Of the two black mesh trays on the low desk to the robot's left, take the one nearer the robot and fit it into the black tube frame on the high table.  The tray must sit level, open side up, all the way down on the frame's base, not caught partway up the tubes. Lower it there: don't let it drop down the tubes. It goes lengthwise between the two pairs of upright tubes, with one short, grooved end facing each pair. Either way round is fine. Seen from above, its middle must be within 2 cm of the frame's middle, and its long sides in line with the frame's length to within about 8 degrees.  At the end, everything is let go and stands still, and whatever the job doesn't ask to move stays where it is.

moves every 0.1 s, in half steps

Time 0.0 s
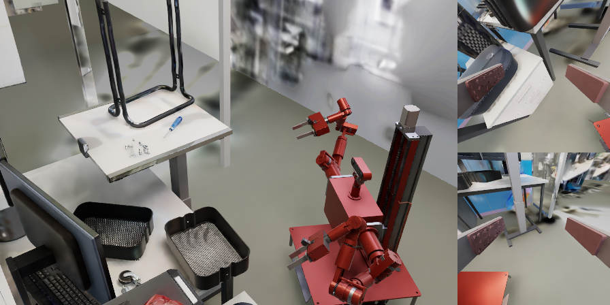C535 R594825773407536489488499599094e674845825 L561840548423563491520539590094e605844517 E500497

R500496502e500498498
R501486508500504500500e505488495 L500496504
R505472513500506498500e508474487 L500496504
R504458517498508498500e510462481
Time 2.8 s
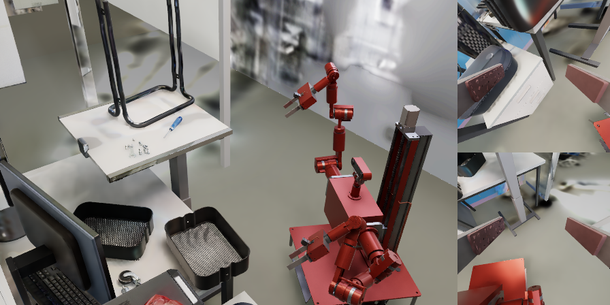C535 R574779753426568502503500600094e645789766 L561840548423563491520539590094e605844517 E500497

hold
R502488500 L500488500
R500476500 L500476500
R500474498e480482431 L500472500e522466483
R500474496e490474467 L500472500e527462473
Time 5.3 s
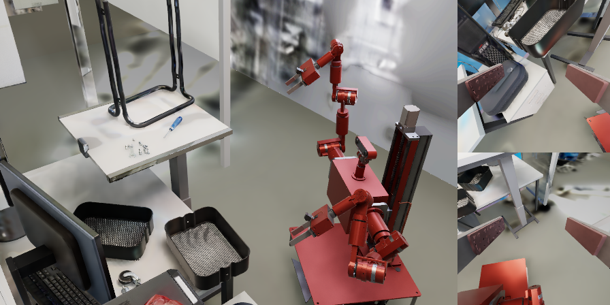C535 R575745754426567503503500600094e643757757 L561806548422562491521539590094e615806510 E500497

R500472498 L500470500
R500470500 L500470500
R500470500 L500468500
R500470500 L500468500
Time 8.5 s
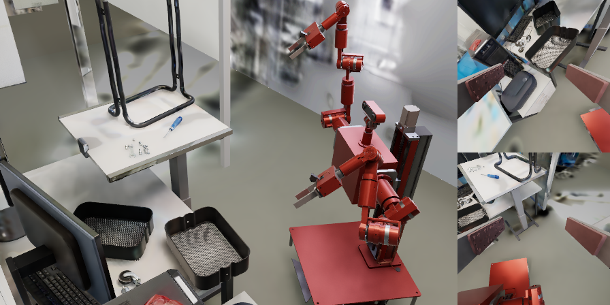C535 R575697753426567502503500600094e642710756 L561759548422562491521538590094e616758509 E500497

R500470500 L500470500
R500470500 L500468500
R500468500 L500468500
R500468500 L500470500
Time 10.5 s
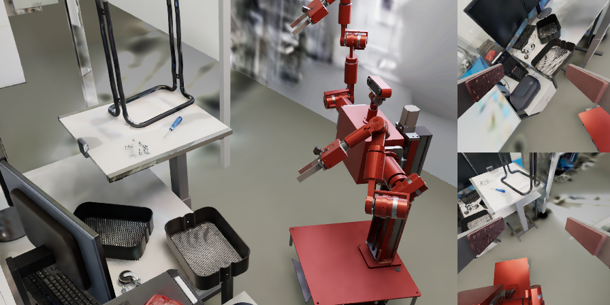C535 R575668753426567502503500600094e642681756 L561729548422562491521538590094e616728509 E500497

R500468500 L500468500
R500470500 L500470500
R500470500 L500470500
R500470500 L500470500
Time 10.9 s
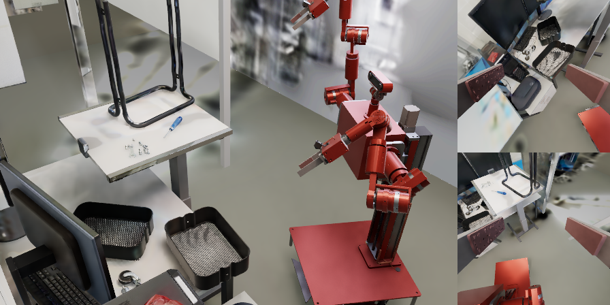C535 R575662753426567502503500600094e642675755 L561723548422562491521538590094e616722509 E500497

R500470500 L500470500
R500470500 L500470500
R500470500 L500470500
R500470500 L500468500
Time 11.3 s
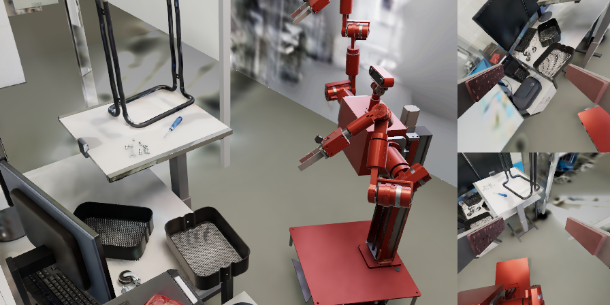C535 R575656753426567502503500600094e642669755 L561717548422562491521538590094e616717509 E500497

R500468500 L500468500
R500468500 L500470500
R500470500 L498470500
R500470500 L500470500
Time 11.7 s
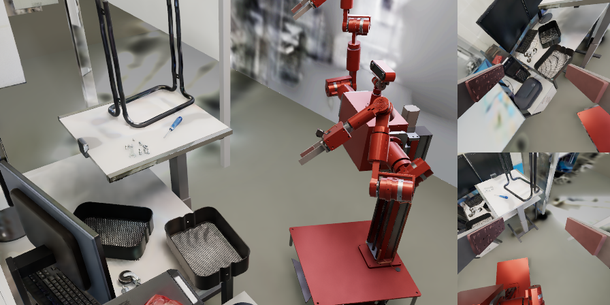C535 R575650753426567502503500600094e642663755 L561711548422562491521539590094e616711509 E500497

R500482500 L500482500
R500494500 L500494500
hold
hold
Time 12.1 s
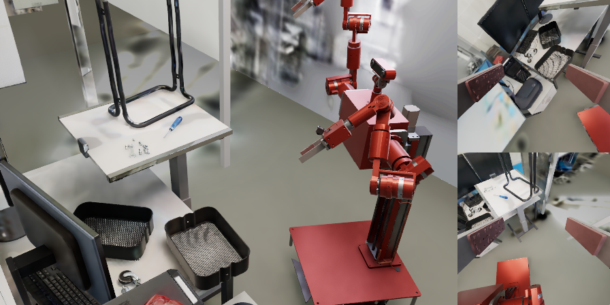C535 R575649753427568503504500600094e642661756 L561710548422562491521539590094e617709509 E500497

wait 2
Re492500485 B502499506
Re492500485 B505498511
Re492498487 B508497516
Re489498489 B510496519
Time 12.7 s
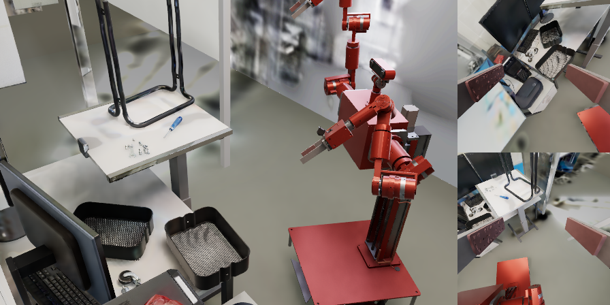C535 R572649752427568502502500600094e640661755 L562710546422562490519539590094e618709508 E500497

Re489498488 B511496520
Re490498488 B510496520
Re490498488 B510496520
Re489498490 B510496520
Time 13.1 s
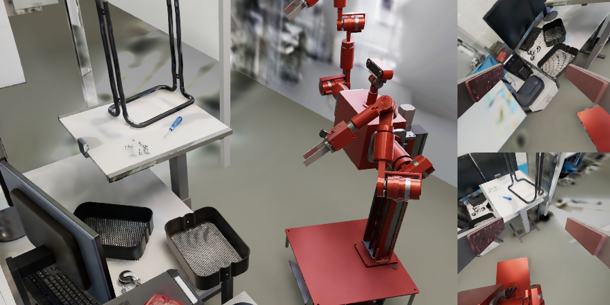C535 R566649748427568499498500600094e633662754 L563710543423562487516539591094e621709507 E500497

Re488498490 B511496520
Re488498490 B511496520
Re488498489 B510496520
Re488498489 B510496520
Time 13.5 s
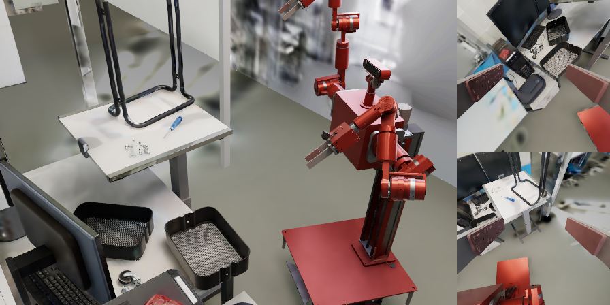C535 R559649745427568496494500600094e627662753 L565710540423562484512539591094e624709506 E500497

Re488498489 B510496520
Re488498489 B511496520
Re488498489 B511496520
Re488498489 B510496520
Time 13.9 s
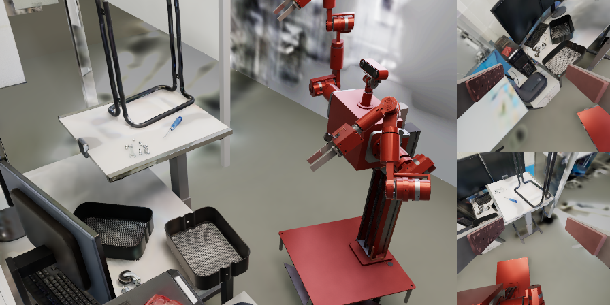C535 R553649741427568493490500600094e621662752 L567710536424562481509539592094e627709505 E500497

Re488498489 B510496520
Re489498489 B510496520
Re489498489 B510495520
Re489498488 B511495520
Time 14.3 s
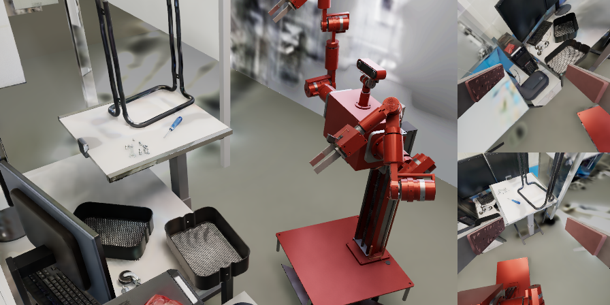C535 R547649737427568490486500599094e614662751 L569710533425562478505539592094e630709504 E500497

Re489498488 B510495521
Re489498488 B510496521
Re489498488 B510496520
Re489498488 B510496520
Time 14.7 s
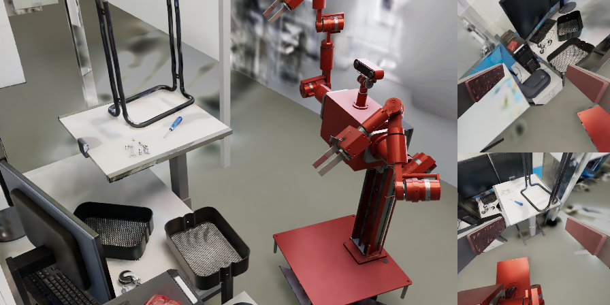C535 R542649733428568487482500598094e608662749 L571710530426562475501539592094e634709503 E500497

Re489498488 B511496520
Re489498488 B511496520
Re490498488 B511496520
Re490498488 B510496520
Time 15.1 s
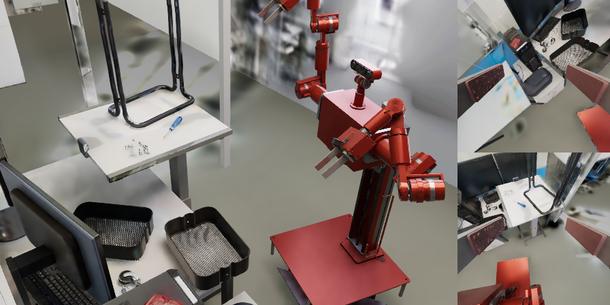C535 R536649729428568485479500598094e602662747 L573710527427562472498539592094e637709503 E500497

Re490498488 B510496520
Re490498487 B510496520
Re490498487 B510496520
Re490498487 B510495521
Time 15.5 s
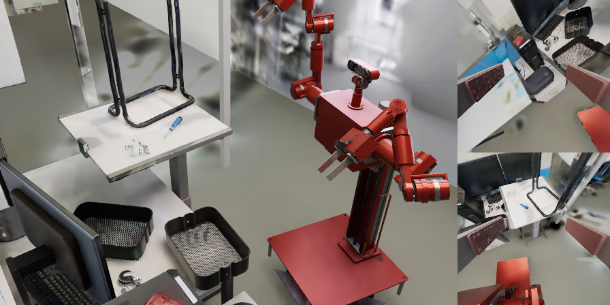C535 R531649724429568482475500597094e595662745 L576710524428562469494539592094e640709502 E500497

Re490498487 B510495521
Re490498487 B510495520
Re491498487 B510496520
Re491498487 B510496520
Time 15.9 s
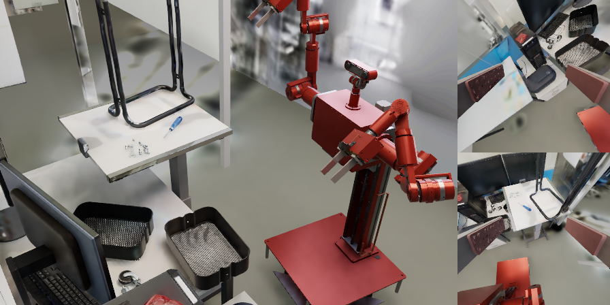C535 R525649719430568479471500596094e589662743 L578710521429562467491539592094e643709502 E500497

Re491498487 B510496520
Re491498487 B510496520
Re491498487 B510496520
Re491498487 B510496520
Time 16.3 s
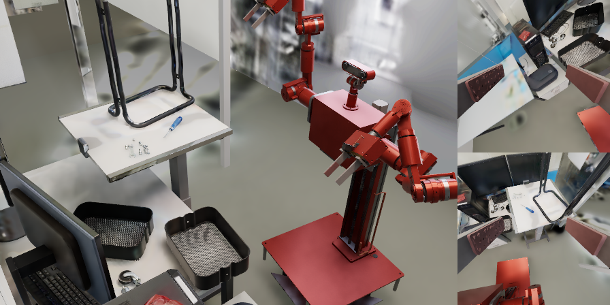C535 R520649714430568476467500595094e583662741 L581710518431562464487539591094e647709502 E500497

Re491498486 B510496520
Re491498486 B511496520
Re492498486 B511496520
Re492498486 B511496520
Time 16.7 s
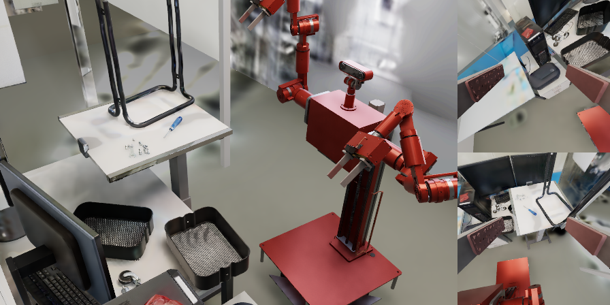C535 R515649709431568474464500593094e577662738 L583710516432562461484539591094e650709502 E500497

Re492498486 B510496521
Re492498486 B510497521
Re492498486 B510497520
Re492498486 B511497520
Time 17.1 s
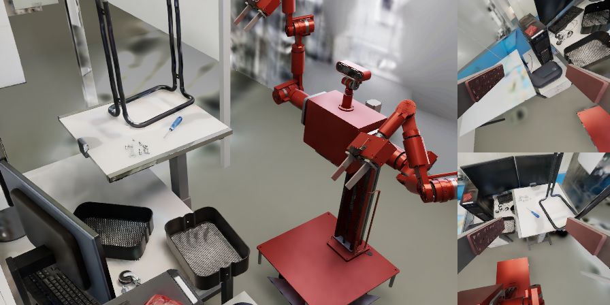C535 R511649704433568471460500592094e572662735 L587710513434562459480539590094e654709502 E500497

Re492498486 B511497520
Re493498486 B511497520
Re493498486 B510497520
Re493498486 B510497520
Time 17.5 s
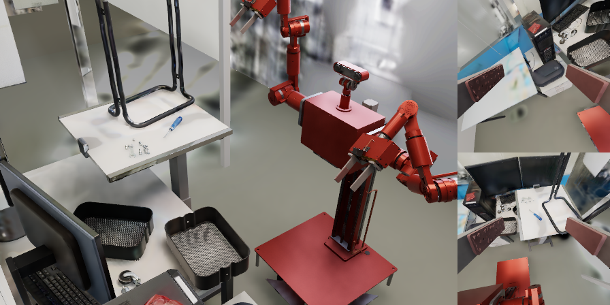C535 R506649698434568468457500590094e566662732 L589710511435562456477539589094e657709502 E500497

Re493498486 B510497520
Re493498485 B511497521
Re493498485 B511496521
Re493498485 B511496520
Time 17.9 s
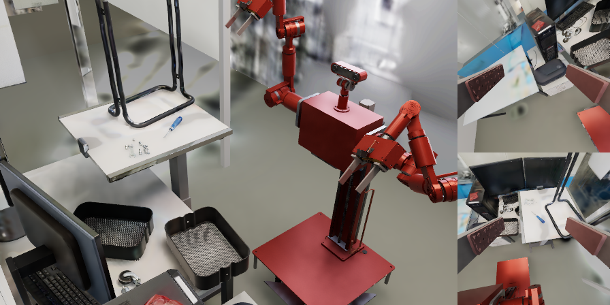C535 R502649693435568466453500588094e560662728 L592710508437562453473539588094e660709502 E500497

Re494498485 B511496520
Re494498485 B511497520
Re494498485 B511497520
Re494498485 B510497520
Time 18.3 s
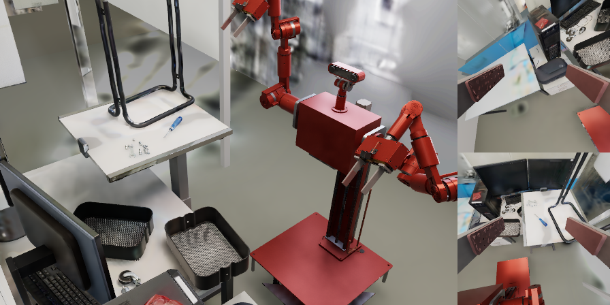C535 R498649687436568463450500586094e555662725 L595710506439562451470539587094e663709503 E500497

Re494498485 B510497520
Re494498485 B510497520
Re494498485 B511497520
Re495498485 B511497520
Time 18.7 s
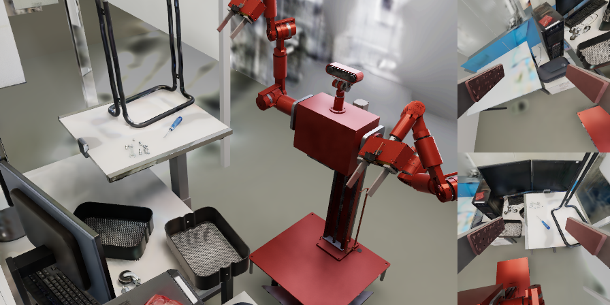C535 R494649681438568461446500584094e550662721 L599710504441562449466539586094e667709503 E500497

Re495498485 B511497520
Re495498485 B511497520
Re495498485 B510497520
Re495498485 B510496521
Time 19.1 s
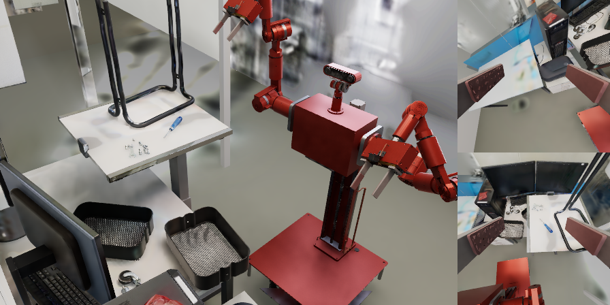C535 R491649675439568459444500583094e545662717 L601710502443562447463539585094e669709503 E500497

Re495498485 B510496520
Re495498485 B511496521
Re496498484 B511497520
Re496498484 B511497520
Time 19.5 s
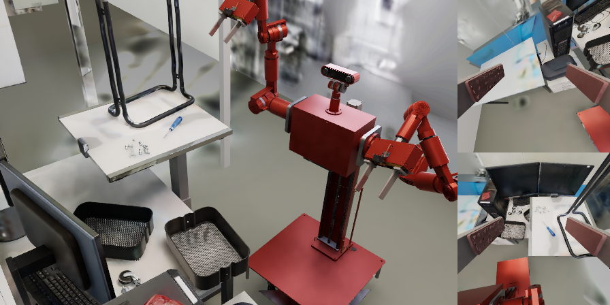C535 R488649668441568456440500580094e540662713 L605710500445562444460539583094e673709504 E500497

Re496498484 B511497520
Re496498484 B511497520
Re496498484 B511496520
Re496498484 B510496520
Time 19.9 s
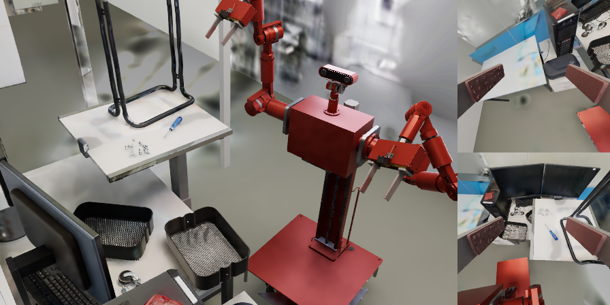C535 R485649662443568454437500578094e535662708 L609710498447562442457539581094e676709505 E500497

Re496498484 B510496520
Re497498484 B510497521
Re497498484 B508498515
Re497498484 B505499509
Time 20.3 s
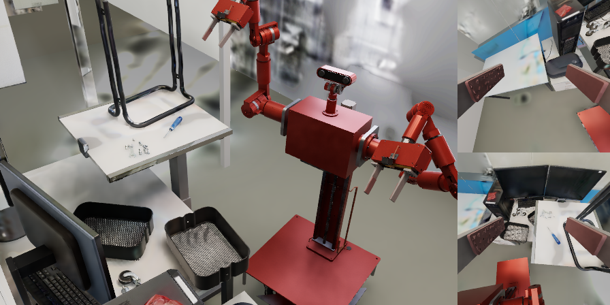C535 R482649656444568452434500575094e531662704 L612710497449562440454539580094e679709506 E500497

Re497498484
Re497498484
Re497498484
Re497498484
Re497498484
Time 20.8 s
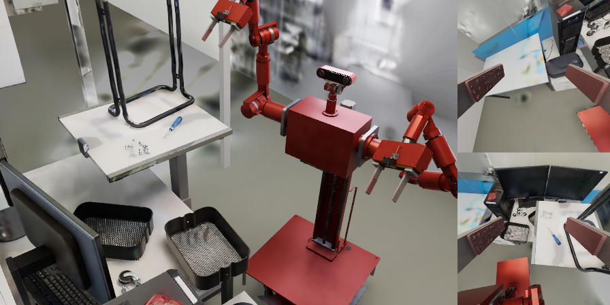C535 R482649655445568452434500575094e530662703 L613710497450562440453539580094e680709507 E495500

Re507500486 E195631
Re507500486 E195631
Re502498489 E239586
Re501498489 E308525
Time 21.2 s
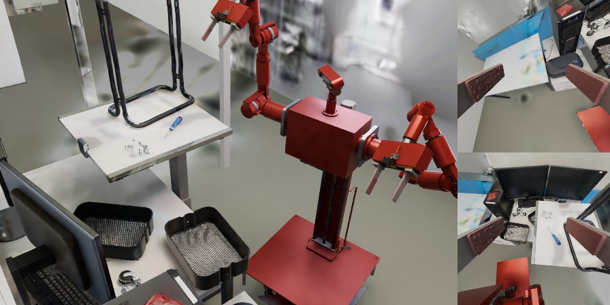C535 R482649655444568452434500575094e531662703 L613710497450562440453539580094e680709507 E460523

Re500498490 E380502
Re500498488 E451500
Re500498490 E490500
Re500498490
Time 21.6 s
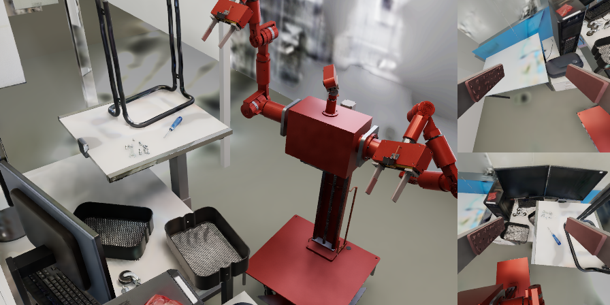C535 R482649655445568452434500575094e531662703 L613710497450562440453539580094e680709507 E439523

Re498498490
Re498498490
Re498498488
R494502491502500502500e497500494
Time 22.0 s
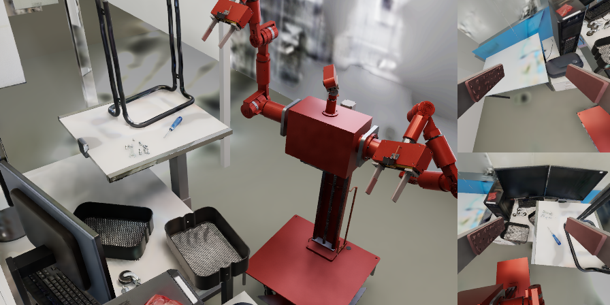C535 R482649655444568452434499575094e531662702 L613710497450562440453539580094e680709507 E439523

R479510465509496504500e484500481
R460524430518492509500e470502459
R443542395529488513500e456506439
R432568364538482515500e448514418
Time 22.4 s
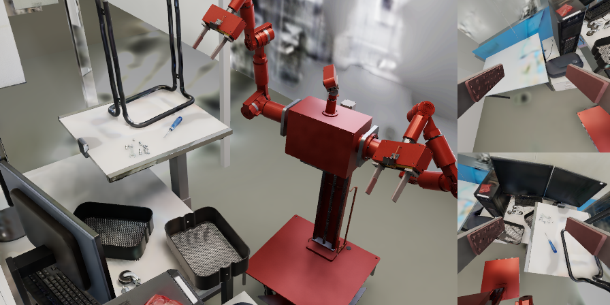C535 R472656638442571459429482568094e524663693 L613710497450562440453539580094e680709507 E439523

R431602338541474515500e431524415
R437638327545468510500e420536411
R447682319550462507500e419552397
R470726320551454502500e422566399
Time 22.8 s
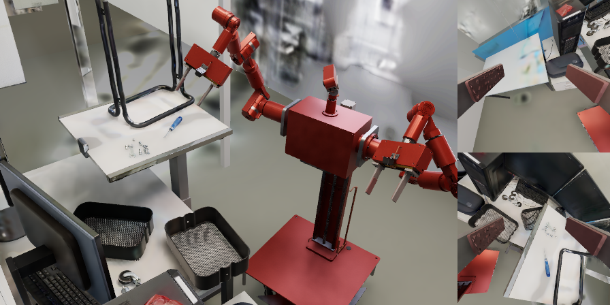C535 R460689600446579470417458537094e508672673 L613710497450562440453539580094e680709507 E439523

R498764338550448495500e423578405
R526792369548446487500e428590408
R557806406545448479500e437602414
R588802447542450474500e445606425
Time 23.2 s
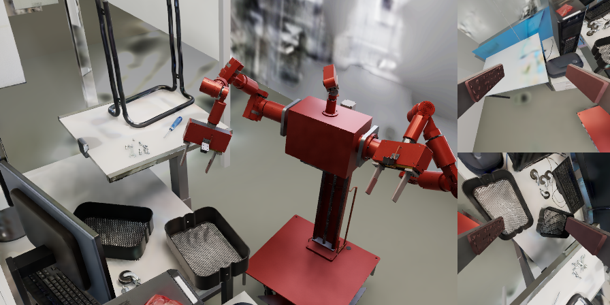C535 R469750575466592481408463488094e494691655 L613710497450562440453539580094e680709507 E439523

R609784484539452470500e455608435
R619754514533458467500e466602447
R615708535527468469500e475588462
R604664545523474473500e482578471
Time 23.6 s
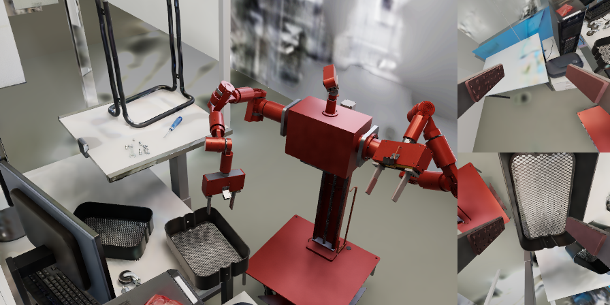C535 R493801579491600497411491456094e486711645 L613710497450562440453539579094e680709507 E439523

R583614539517482481500e488558480
R549562523508490488500e494532491
R520522508503496495500e498512498
hold
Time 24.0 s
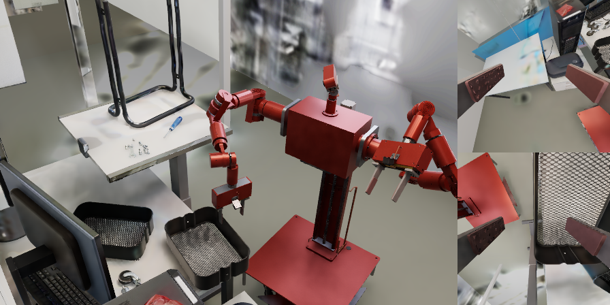C535 R502813584499600503414500450094e485718643 L613710497450562440453539579094e680709507 E439523

hold
hold
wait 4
R498512500498500500460
R498524500498500500460
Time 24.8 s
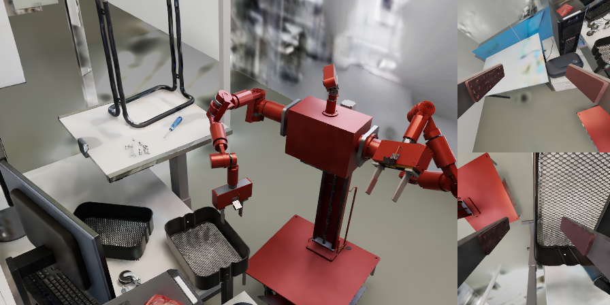C535 R502814583498600502414500449069e485719643 L613710497450562440453539579094e680709507 E439523

R500528500500500500471
R500528500502500500490
R500528500500500500495
R500528500
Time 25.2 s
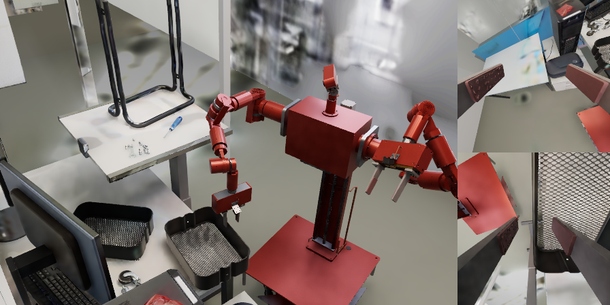C535 R502819583498600503414500449051e485722642 L613710497450562440453539579094e680709507 E439523

R498522500
R498524500500502500484
R500526500500502500484
R500528502502500500494
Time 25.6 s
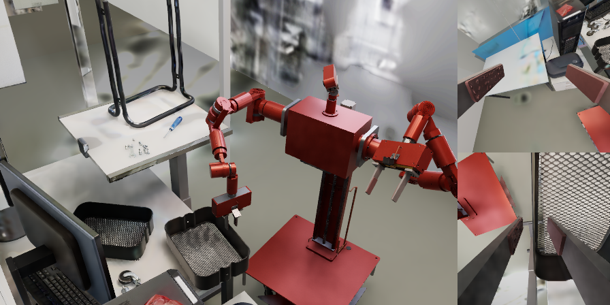C535 R502826583499600503413500450036e484725641 L613710497450562440453539579094e680709507 E439523

R500528500
R500528500
R500524500
R500524500500500500489
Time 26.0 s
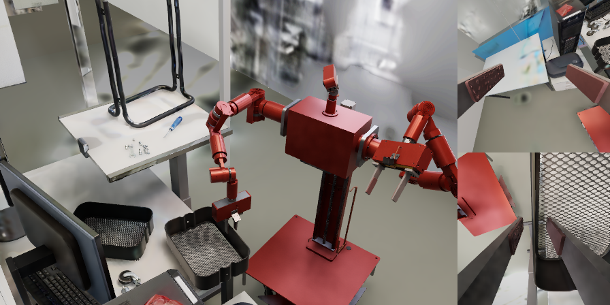C535 R502831583499600503414500450032e484729640 L613710497450562440453539579094e680709507 E439523

R502526500500500500489
R502528502e494526501
R500528500e494526501
R500528500
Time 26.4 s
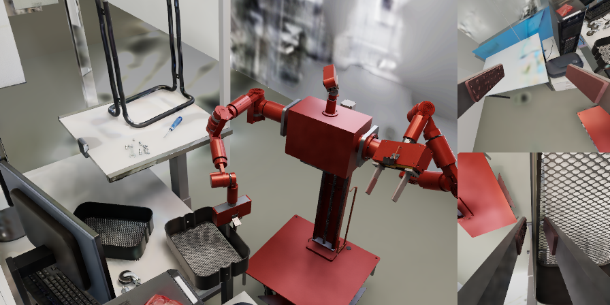C535 R502837583498600503414500450025e484734639 L613710497450562440453539579094e680709507 E439523

R500524500
R500512500500500498475
R500504500500500500475
R500500500500500500491
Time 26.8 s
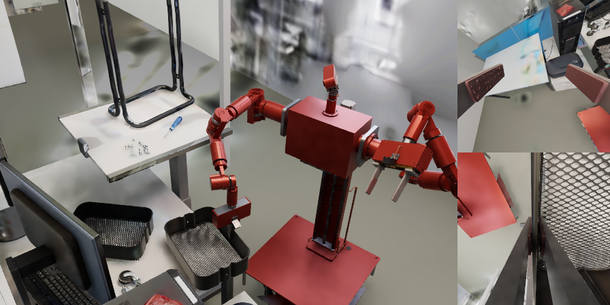C535 R502839583498600503414500449007e484735639 L613710497450562440453539579094e680709507 E439523

R500500500500502500493
R500500500500502500493
R502500502500500500493
R506488499
R509478496
R513474495
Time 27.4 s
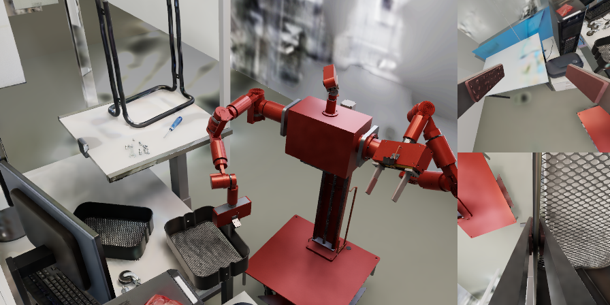C535 R502837583498600503413500450005e485734639 L613710497450562440453539579094e680709507 E439523

R516474497500500500495
R513474495498500500495
R513474495500500500495
R511472494
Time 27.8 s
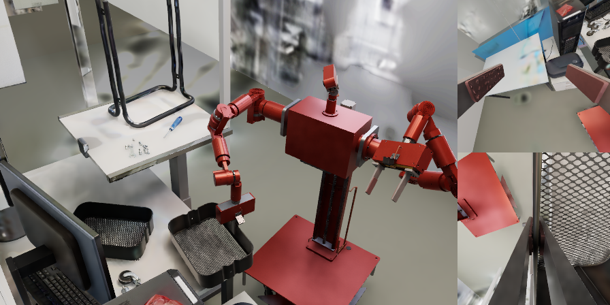C535 R506833583499600504413501450005e486731639 L613710497450562440453539579094e680709507 E439523

R509476492
R506488497
R502496498
hold
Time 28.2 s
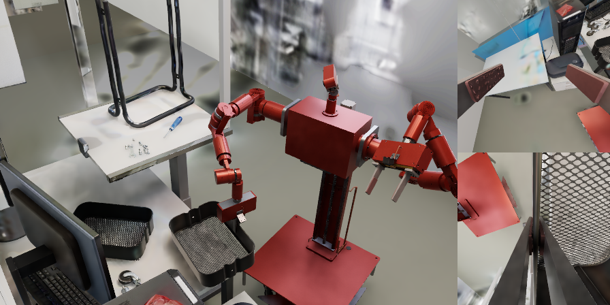C535 R507830582499600504413501450005e487729638 L613710497450562440453539579094e680709507 E439523

hold
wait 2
R496484499498500500495e495488505
R486446492496504501495e492462514
R477394486492508500495e491430526
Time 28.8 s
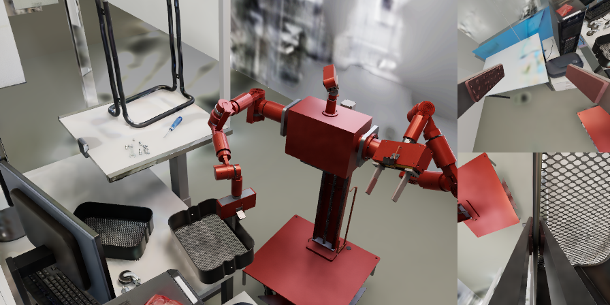C535 R506822581499600502413500451005e486724641 L613710497450562440453539579094e680709507 E439523

R475344484486510499495e492400542
R480306490484510499495e497380558
R490282502481510497495e505370572
R508276523479506496495e513372589
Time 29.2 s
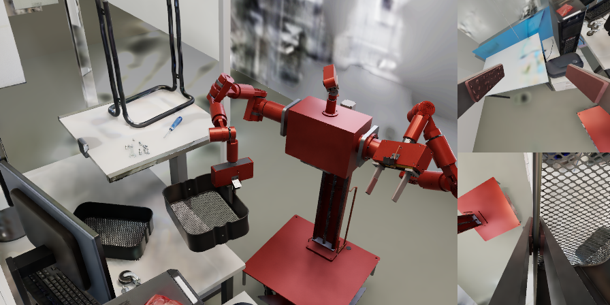C535 R503781581501600490409497458005e487700653 L613710497450562440453539579094e680709507 E439523

R523272538477502496495e521376602
R536286552479498496495e530392604
R546312563479496496495e531412602
R547348564481494497495e530432594
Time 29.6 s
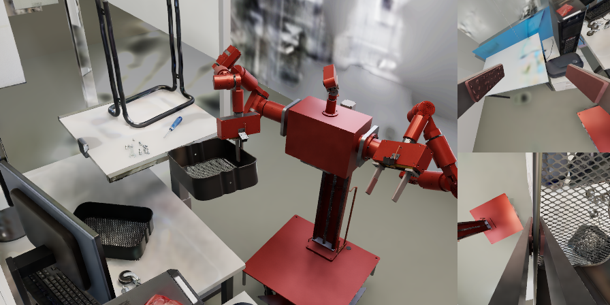C535 R511740593504597476409494458005e492680673 L613710497450562440453539579094e680709507 E439523

R539388554486494499495e528452572
R525436534492496500495e518474541
R510476512e507490515
R502494502
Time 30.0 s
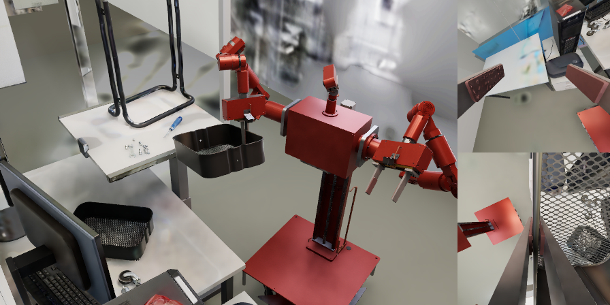C535 R516728599505596471410492457005e495674682 L613710497450562440453539580094e680709507 E439523

hold
hold
hold
hold
hold
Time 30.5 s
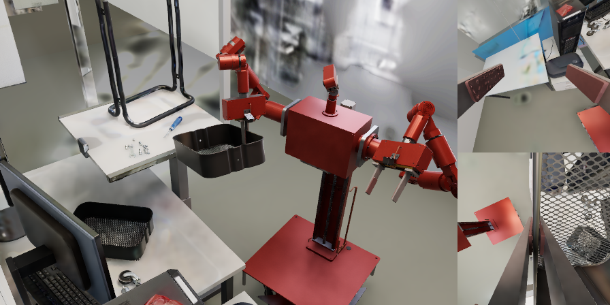C535 R516728599505596471410492457005e495674683 L613710497450562440453539580094e680709507 E439523

hold
R487492507498504502495e502496510
R458476524496518509495e505486540
R421452554489536516495e511476579
R390428586483552519495e516472619
